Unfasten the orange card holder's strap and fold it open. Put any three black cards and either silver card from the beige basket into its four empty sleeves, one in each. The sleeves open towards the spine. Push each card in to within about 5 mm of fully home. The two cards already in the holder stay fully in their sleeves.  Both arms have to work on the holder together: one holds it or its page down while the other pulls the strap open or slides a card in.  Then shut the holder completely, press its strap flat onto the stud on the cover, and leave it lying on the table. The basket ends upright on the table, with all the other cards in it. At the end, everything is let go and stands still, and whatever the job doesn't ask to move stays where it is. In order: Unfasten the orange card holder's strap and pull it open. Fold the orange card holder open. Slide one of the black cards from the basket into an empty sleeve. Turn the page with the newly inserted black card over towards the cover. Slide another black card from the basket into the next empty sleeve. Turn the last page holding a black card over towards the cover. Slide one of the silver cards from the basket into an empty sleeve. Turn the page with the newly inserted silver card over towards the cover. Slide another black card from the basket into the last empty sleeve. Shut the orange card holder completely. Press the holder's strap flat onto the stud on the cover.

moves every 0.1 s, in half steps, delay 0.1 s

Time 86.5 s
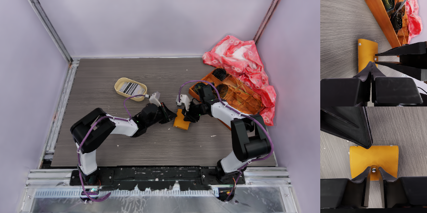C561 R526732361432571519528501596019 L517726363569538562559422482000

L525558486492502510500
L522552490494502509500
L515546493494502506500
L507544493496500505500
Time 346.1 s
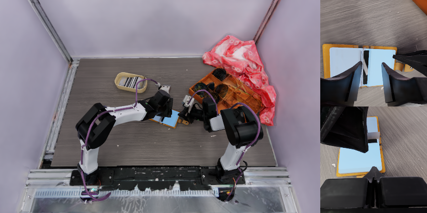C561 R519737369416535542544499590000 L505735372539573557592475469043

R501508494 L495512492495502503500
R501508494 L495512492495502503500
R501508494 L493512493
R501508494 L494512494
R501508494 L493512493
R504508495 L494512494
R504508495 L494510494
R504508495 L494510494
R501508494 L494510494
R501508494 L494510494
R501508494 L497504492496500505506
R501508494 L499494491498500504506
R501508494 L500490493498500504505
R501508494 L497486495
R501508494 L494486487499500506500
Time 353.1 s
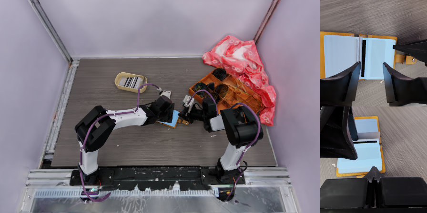C561 R519737369416535542544499590000 L505737366536574556592479468049

R502508496 L495506496
R502508496 L495504496
R501508494 L493504497
R501508494 L494504499
R501508494 L496504498
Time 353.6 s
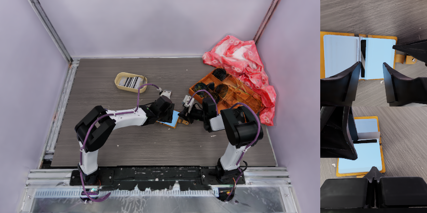C561 R519737369416535542544499590000 L505737366537574556592479468049

R502508496 L494504499
R502508496 L494504499
R502508496 L496504498
R502508496 L496504498
R502508496 L496504498
R501508494 L498504497
R501508494 L502504496
R501508494 L504504495
R502508496 L507502496
R502508496 L507502496
R502508496 L509502496
R502508496 L511500495
R502508496 L513500494
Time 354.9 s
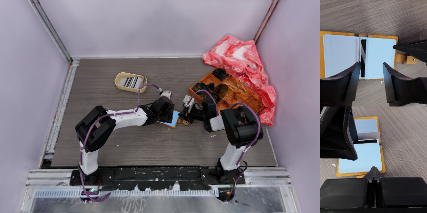C561 R518737369416535541544499590000 L505738365535574556593480468049

R502508496 L513500494
R502508496 L513500494
R502508496 L513500494
R502508496 L513498494
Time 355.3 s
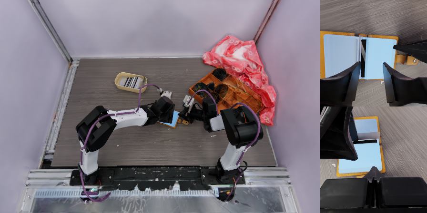C561 R518737369416535541544499590000 L505738365534575557593481468049

R502508496 L511498495
R502508496 L511498495
R501508494 L511498495
R501508494 L511498495
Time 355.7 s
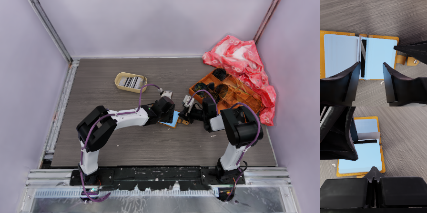C561 R518737369416535541544499590000 L505738366533575557594482470049

R502508496 L509498496
R504508495 L509498496
R502508496 L509498496
R501508494 L509498496
R501508494 L509498496
R502508496 L508498497
R504508495 L508498497
R502508496 L508498497
R502508496 L508498497
R501508494 L508498497
R502508496 L508498497
R501508494 L506498498
R501508494 L506498498
R502508496 L506498498
R504508495 L506498498
R504508495 L506498498
R502508496 L504500500
R501508494
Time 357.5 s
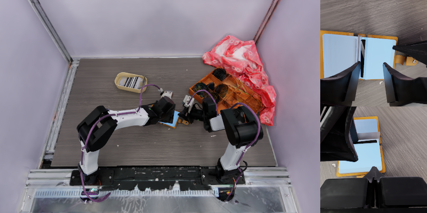C561 R518737369416535541544499590000 L506738365534575557593481469049

R501508494
R501508494
R502508496 L503498505
R502508496 L507498510
R502508496 L509498513
R501508494 L511498517
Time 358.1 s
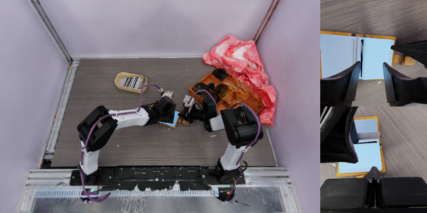C561 R518737369416535541544499590000 L507738365535575556593480469049

R501508494 L507498522
R502508496 L506498524
R504508495 L507498526
R504508495 L511496528
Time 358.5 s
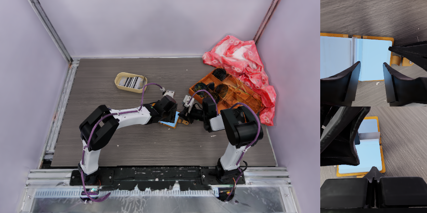C561 R518737369416535541544499590000 L508738365534577554593481469049

R502508496 L511496528506498498500
R501508494 L511496528507498496500
R501508494 L511496528508498495500
R502508496 L510494530510498493500
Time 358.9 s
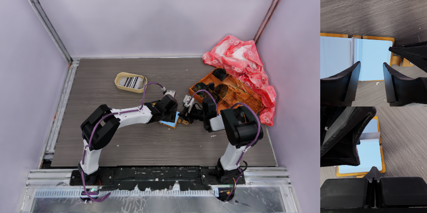C561 R518737369416535541544499590000 L508738365533578553593482469049

R502508496 L510494530510498493500
R502508496 L511494528510498493500
R502508496 L511494528510498493500
R502508496 L511494528510498493500
R502508496 L511494528510498493500
R502508496 L511494528510498493500
R502508496 L511494528510498493500
R501508494 L511494528510498493500
R501508494 L511494528510498493500
R502496496496500498490 L511494528510498493500
R504484495 L511494528510498493500
R521476477492500491500 L511494528510498493500
R533470467491500487500 L511494528510498493500
R535466465494498487500 L510494527510498493500
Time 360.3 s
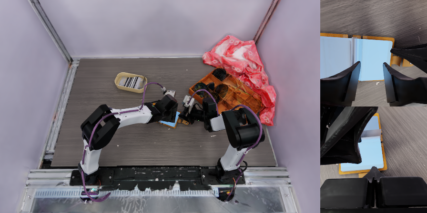C561 R521738365419542540545504589000 L508738365533578553593481469049

R534464471501498490500 L510496527509498496506
R525462479507494493500 L501498523508496502506
R517460486511492495500 L494498520507496507500
R513458494513492499500 L486500519507496510500
